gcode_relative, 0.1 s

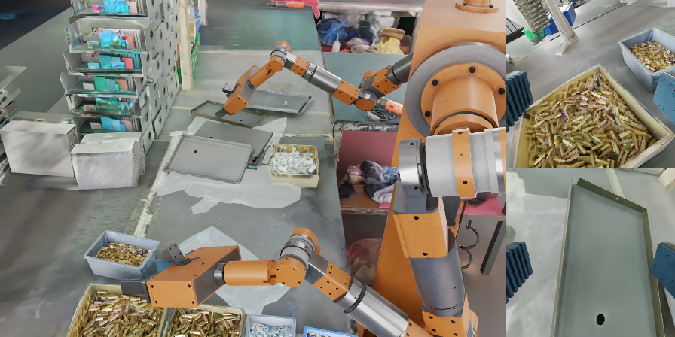R 669 -428 87, 70 -22 -68, 0 -95 31, 87. L 464 394 144, 93 1 -36, -11 -94 -32, 88. Camera 75 867 760, 30 -78 -55, -94 -35 0

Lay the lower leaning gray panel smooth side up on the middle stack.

T1 G91 G1 X-6.2 Y13.5 Z6.0 A0.0 B-0.1 C-0.1 S88.0
